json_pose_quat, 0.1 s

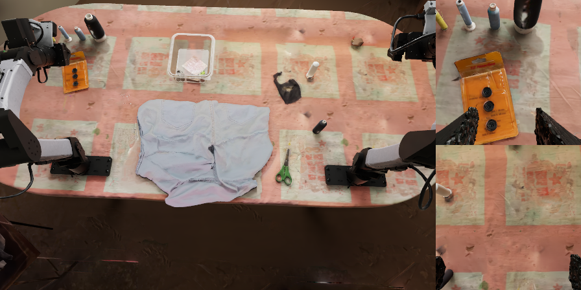R 275 -514 306, 47 -1 -88, -1 -100 1, 94. L 334 530 174, 68 3 -73, 6 -100 1, 45. Camera -266 -6 962, 35 1 -94, 4 -100 0
{"right": {"position": [0.275, -0.514, 0.306], "rotation": [0.005, 0.970, -0.004, 0.242], "gripper": 0.094}, "left": {"position": [0.334, 0.530, 0.174], "rotation": [0.006, -0.931, -0.030, -0.365], "gripper": 0.045}}

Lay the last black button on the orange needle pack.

{"done": true}
